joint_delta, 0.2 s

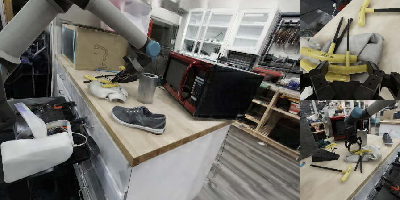R joints -185 -53 79 -75 -71 -138, 553 165 49, -57 39 -72, 74 63 -24, 75. Camera 136 -660 325, 62 69 -37, 78 -60 19

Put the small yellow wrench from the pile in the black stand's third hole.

R506463477508478493460
